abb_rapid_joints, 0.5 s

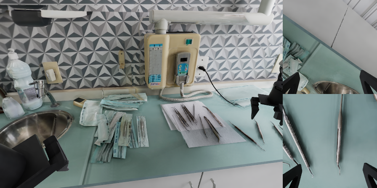R joints 28 -147 -1 94 -9 42 37, 602 -434 51, 10 -6 -99, 46 89 0, 89. L joints -18 92 49 -150 9 14 91, 306 251 125, 36 -5 -93, -62 73 -28, 89. Torso joints -520. Base. Camera 150 59 394, 89 1 -45, 0 -100 -1
T_ROB_R: MoveAbsJ [27.6,-147.2,-1.2,93.7,-9.1,42.3,36.9], vmax, fine, tool0;
T_ROB_R: g_MoveTo 89.2;
T_ROB_L: MoveAbsJ [-18.1,91.7,48.5,-149.5,9.0,14.0,91.1], vmax, fine, tool0;
T_ROB_L: g_MoveTo 89.3;
Set_torso [-520.0];
Set_base [0.0,0.0,0.0];

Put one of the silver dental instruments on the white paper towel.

T_ROB_R: MoveAbsJ [27.7,-147.6,-1.7,95.5,-9.1,40.7,36.7], vmax, fine, tool0;
T_ROB_R: g_MoveTo 26.6;
